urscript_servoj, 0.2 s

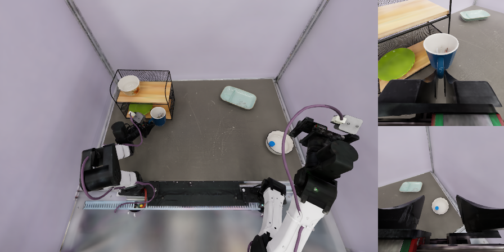R joints -26 25 54 -33 -1 0, 191 -394 341, 90 -42 -10, -42 -91 0, 91. L joints 17 81 17 46 51 15, 331 277 90, 80 -57 -20, -58 -82 -1, 13. Camera -104 20 854, 49 6 -87, 5 -100 -3
servoj([-0.4621, 0.4308, 0.9345, -0.5819, -0.0215, 0.0032]) # right
rq_move(2) # right
servoj([0.3005, 1.4055, 0.2911, 0.8105, 0.8926, 0.2545]) # left
rq_move(219) # left

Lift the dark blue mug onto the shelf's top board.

rq_move(0) # right
servoj([0.3139, 1.3931, 0.4089, 0.4717, 1.1327, 0.4324]) # left
rq_move(255) # left
